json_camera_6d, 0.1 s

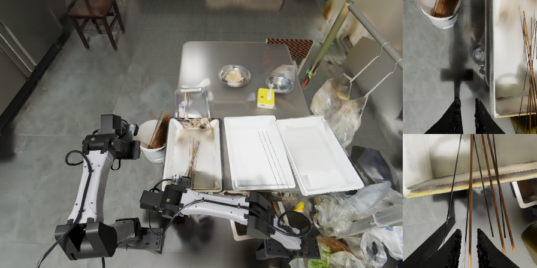R -83 262 834, 3 20 98, 98 18 -7, 19. L -255 70 834, 16 16 97, 99 -2 -16, 18. Camera 951, 0 -55 -84
{"right": {"position": [-0.083, 0.262, 0.834], "rotation": [0.190, -0.963, 0.190, 0.981, 0.180, -0.068], "gripper": 0.019}, "left": {"position": [-0.255, 0.070, 0.834], "rotation": [0.003, -0.986, 0.167, 0.987, -0.024, -0.160], "gripper": 0.018}}

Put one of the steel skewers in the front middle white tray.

{"right": {"position": [-0.083, 0.268, 0.843], "rotation": [0.184, -0.965, 0.188, 0.982, 0.172, -0.081], "gripper": 0.019}, "left": {"position": [-0.255, 0.070, 0.834], "rotation": [0.004, -0.986, 0.167, 0.987, -0.023, -0.160], "gripper": 0.017}}
